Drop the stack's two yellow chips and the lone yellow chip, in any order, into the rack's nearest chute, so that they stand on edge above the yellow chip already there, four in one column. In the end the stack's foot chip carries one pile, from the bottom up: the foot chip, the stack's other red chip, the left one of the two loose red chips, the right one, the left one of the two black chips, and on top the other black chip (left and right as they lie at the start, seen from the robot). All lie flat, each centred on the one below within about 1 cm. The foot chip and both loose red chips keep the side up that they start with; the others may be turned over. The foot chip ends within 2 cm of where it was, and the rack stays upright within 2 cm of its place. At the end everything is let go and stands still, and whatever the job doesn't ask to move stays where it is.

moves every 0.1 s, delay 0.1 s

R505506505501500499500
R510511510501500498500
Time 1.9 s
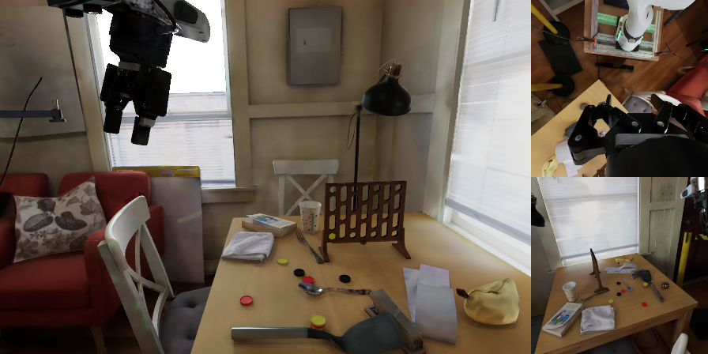C513 R448511348473596491424484563088e369443288

R519521520503501496500
R525529527504501494500
R532538536507502491500
R535544542509502489500
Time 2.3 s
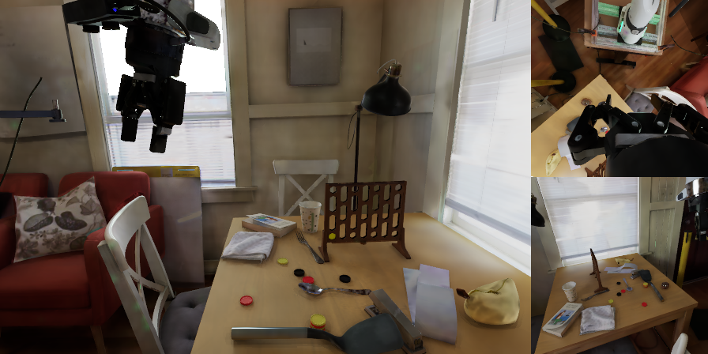C513 R455517354479597494423487563088e371442291

R539550548511503487500
R541553551512504485500
R542554552513505483500
R542553552514505482500
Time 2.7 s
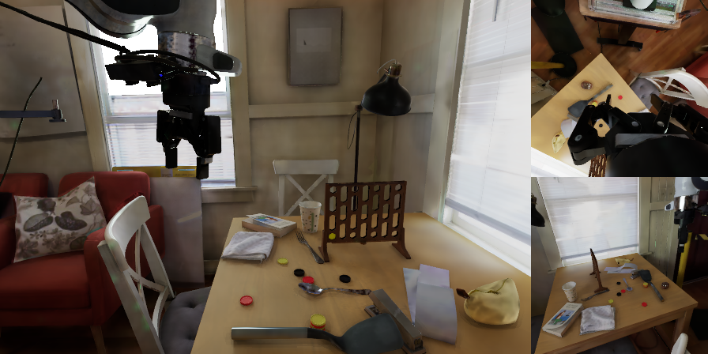C513 R469532369494600506423492563088e377441296

R539550550514505483500
R537548547514505483500
R535543543512505485500
R533540540511505487500
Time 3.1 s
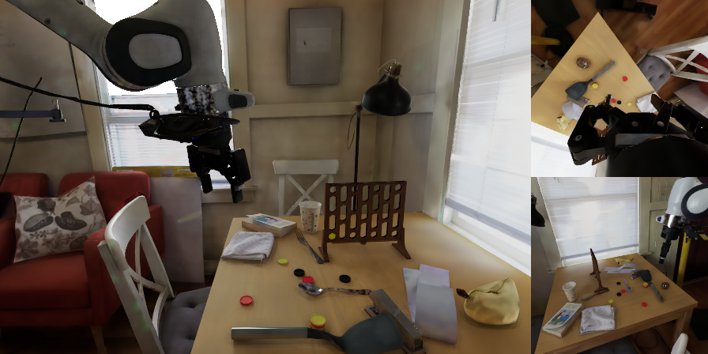C513 R481547383512597519424497565088e384442304

R530536537510504489500
R528533534508503491500
R525529530507502492500
R524525528506501493500
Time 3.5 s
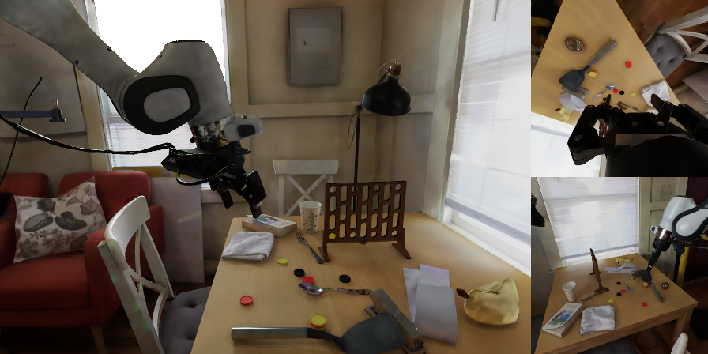C513 R489558392523594526427499568088e392443313

R522519525505500494500
R521515523504500495500
R518511519503499496500
R515508516502499497500
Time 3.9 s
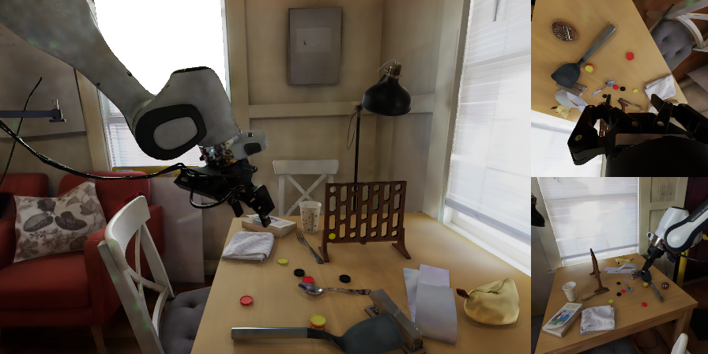C513 R494564398527592530427499569088e397446320

R511504512501499497500
R508501508
R505498506
R503497505
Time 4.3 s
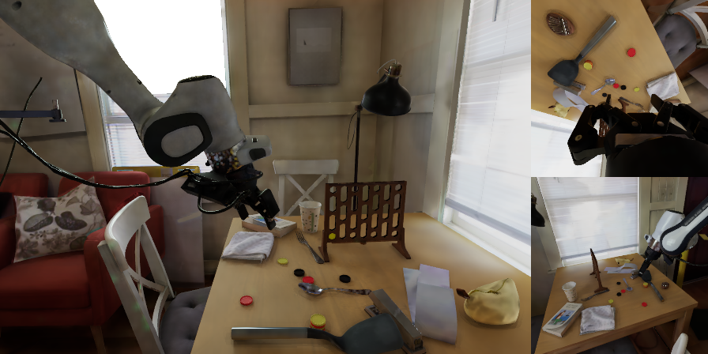C513 R496565399528591530427500569088e399447323

R503497505
R502497505
R502498504
R501499502
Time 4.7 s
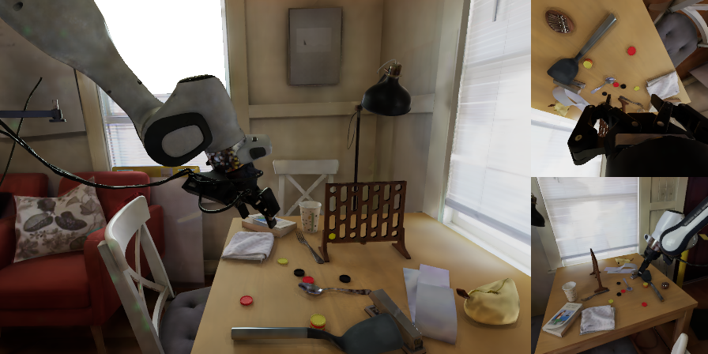C513 R496565400529591530427500569088e399447323

hold
hold
hold
R503503508500499501500
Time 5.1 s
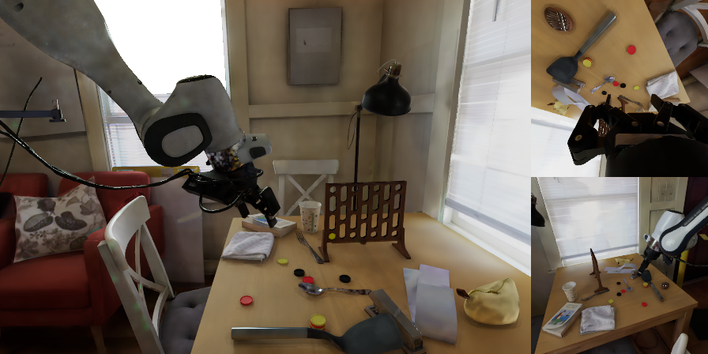C513 R496565401529591531427500568088e400447324

R506505517499497501500
R510510530498494501500
R513514541497491502500
R516521554494485503492
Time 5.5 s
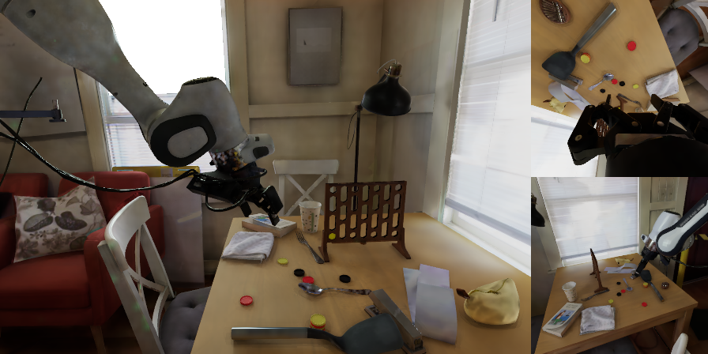C513 R498566407529590531424502565088e403450328

R519526562492480504492
R522530565490475505487
R524533563488471505493
R525534555487468505488
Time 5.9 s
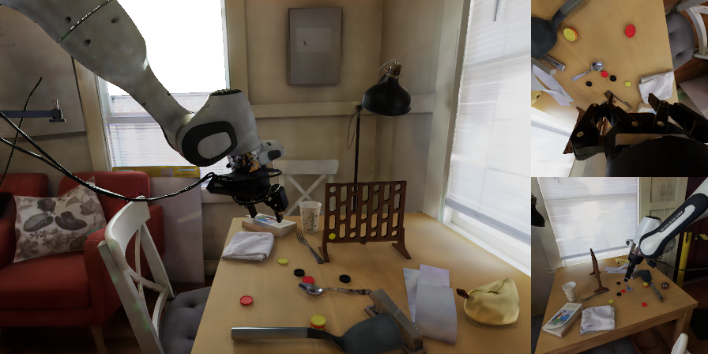C513 R501573425519594530411504545072e411459339

R526533547486467504494
R525533538486467504489
R524531532486467503494
R522532527486467503488
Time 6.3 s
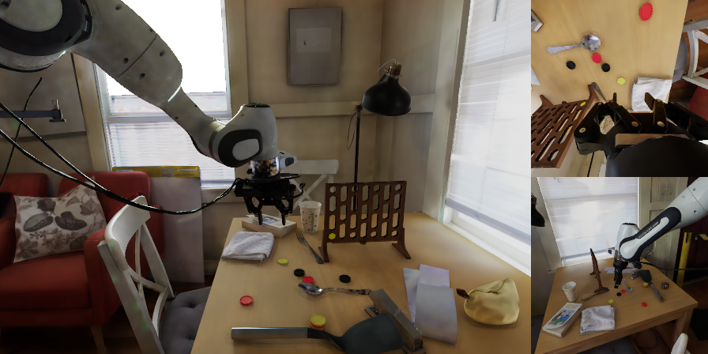C513 R504582439507597523401504512060e421473349

R521533524486467503493
R520536519487470503490
R520540516488473503500
R519540510491483501500
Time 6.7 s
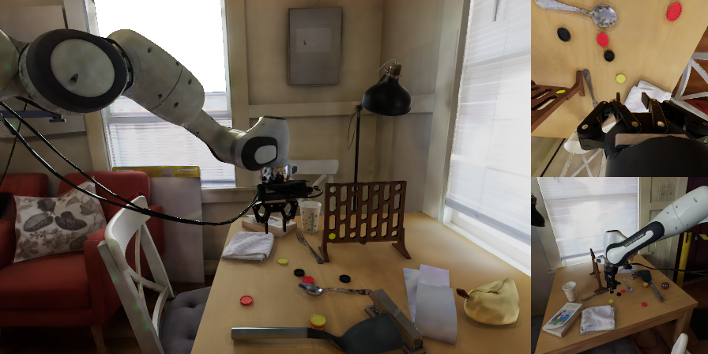C513 R506593447498599512402501478048e427490356

R518539505494491500500
R516534500496497500500
R513527496497499500500
R511517494497500500500
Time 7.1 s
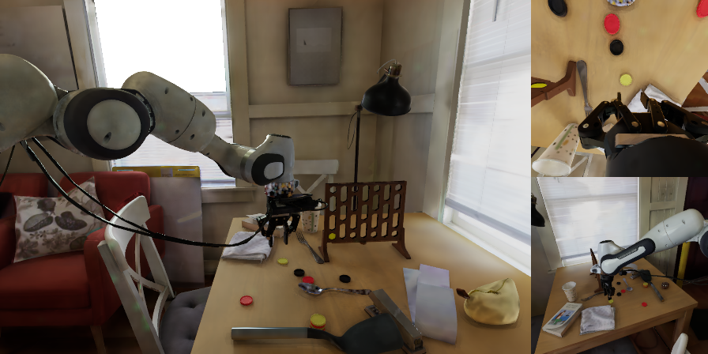C513 R508606451497600509405500470048e431504360

R510511492497501500500
R509503491497501500500
R508499490497501500500
R507496490497501500500
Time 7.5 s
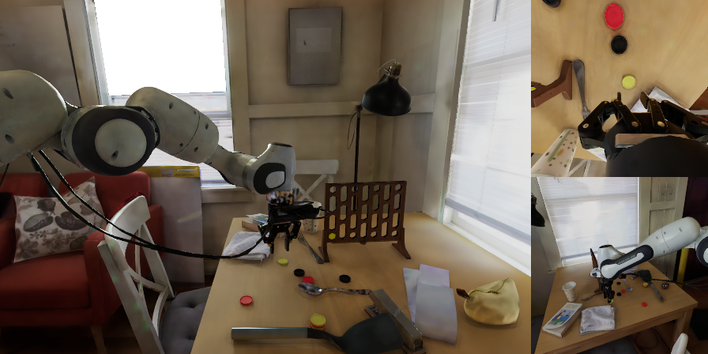C513 R509610451497600509405500470048e431509361

R507495489497501500500
R506495489497501500500
R506496488496501500500
R505496490497502501500
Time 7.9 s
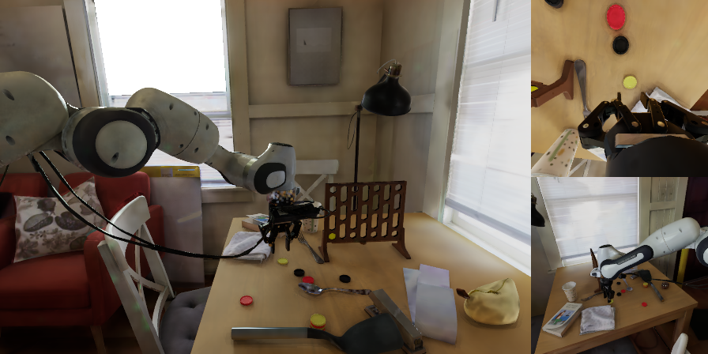C513 R510609450498600508405501469048e432509361

R503497493
R501498497
hold
R498501501
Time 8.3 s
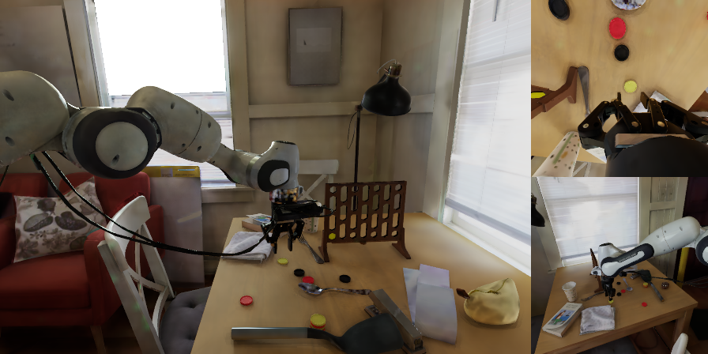C513 R511608448497600507404499470048e433510360

R498501502
hold
hold
hold
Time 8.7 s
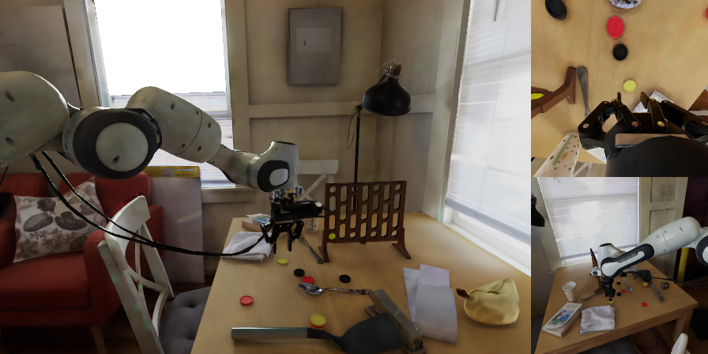C513 R510608449497600507404499471048e433510360

hold
R500506499
R500512497
R500516495
R501518495
R502516495
R504513496
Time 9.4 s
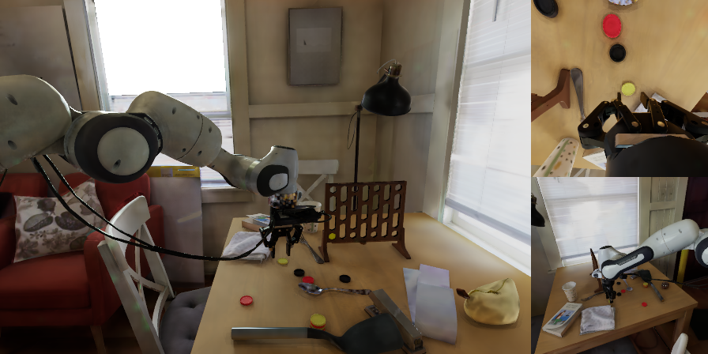C513 R509613447495600505404497471048e433512360

R505509498
R506506498502499497500
R506503498502499497500
R506502498
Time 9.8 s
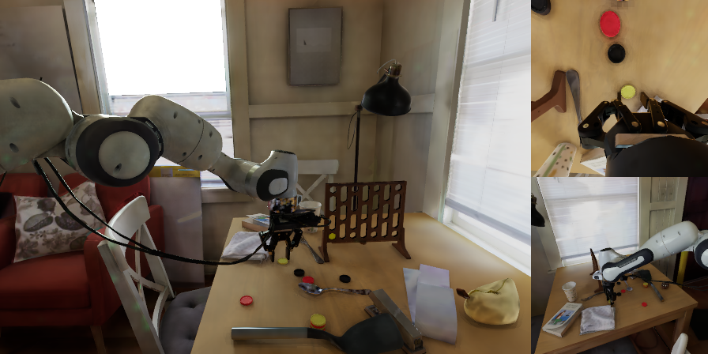C513 R509615447496600505404498471048e433513361

R505501497
R504502497
R503501497501499499474
R501500496500499500474
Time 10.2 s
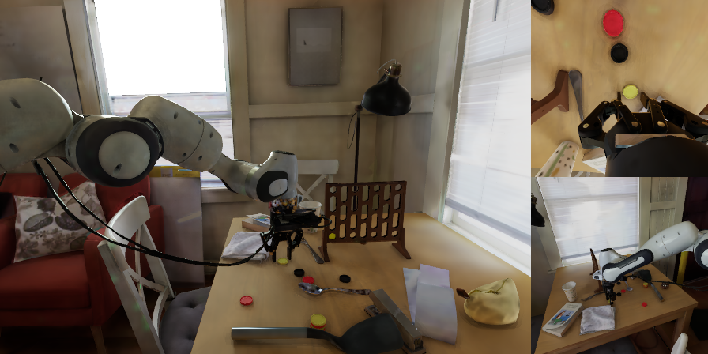C513 R510616448498600507404500472045e433513360

R500498497500499500477
R497499497499499501487
R496499498499499501491
R497499498499499501491
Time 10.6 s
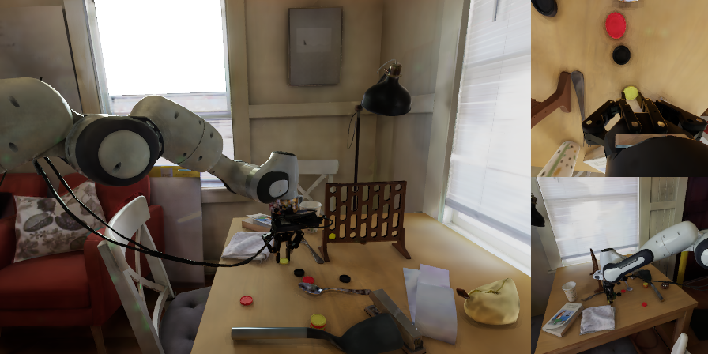C513 R511615447498600507404500471031e433512360

R497499499500500501491
R498499499
R498499499
hold
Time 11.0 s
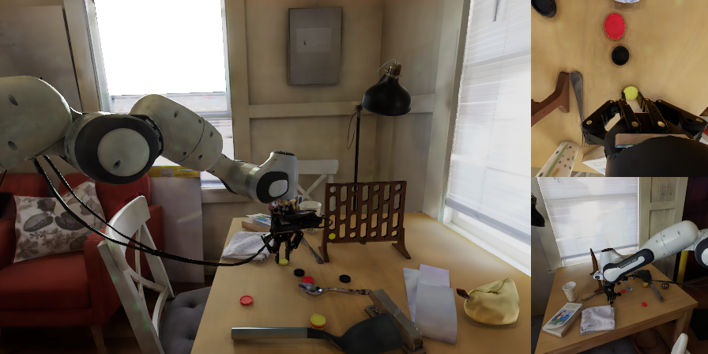C513 R510615447498600506404500471031e433511360

hold
R500490500
R501481499
R502466497
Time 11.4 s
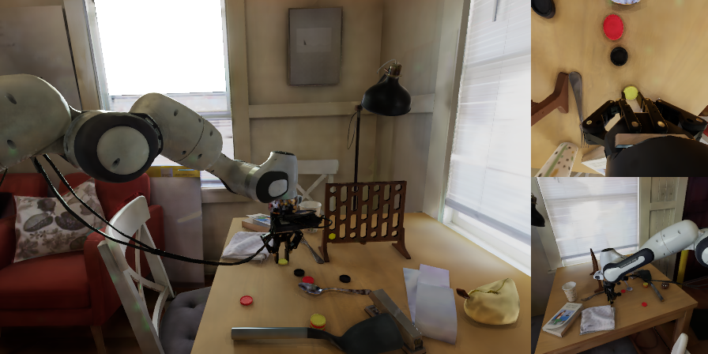C513 R510614446498600506404500471031e433509360

R503454495
R505440493504501501490
R506430490508502502490
R510422489516503504490
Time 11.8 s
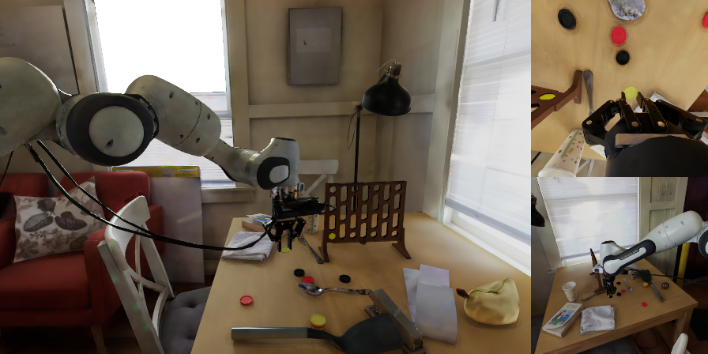C513 R514600446500600510404502472031e433500356

R512417489523504506490
R518418491530505506490
R521421492533506506490
R523428496534506505490
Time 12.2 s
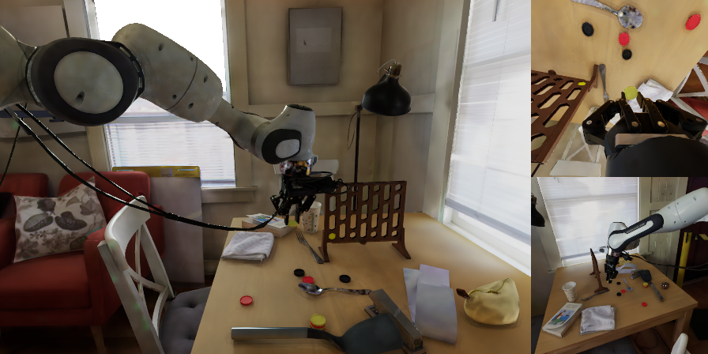C513 R520576443495594534403503477031e435486346

R525433499535506505490
R528439504535506504490
R532443507535507504490
R536447509535508503490
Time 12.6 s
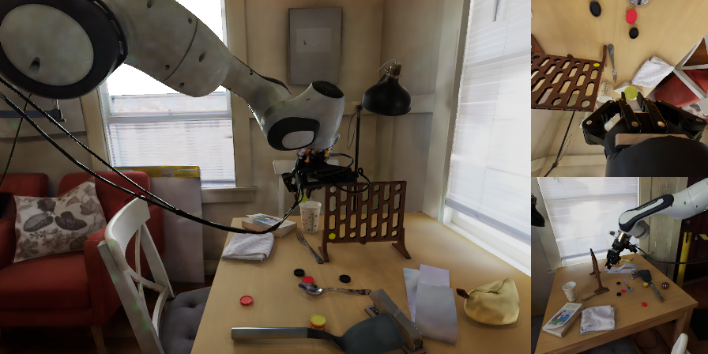C513 R527557442492576564401503484031e438479333

R540448511536508503490
R544453516537508503490
R550457519537508504490
R556466524534508503490
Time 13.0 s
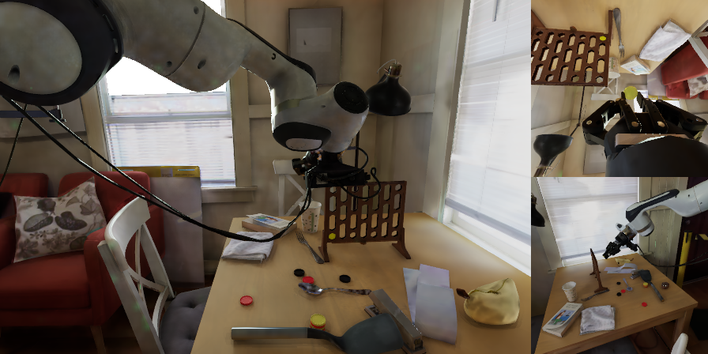C513 R534543445493552585400501491031e443482327

R561473527530508502490
R558487528522507501490
R553499527516505501490
R544508522511504500490
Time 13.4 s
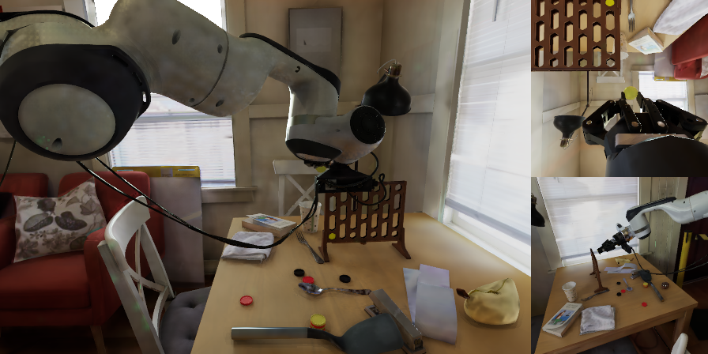C513 R543539453496534594400500495031e448493328

R536514516508503500490
R529516506505503501490
R525515498503503501490
R523508493502502501490
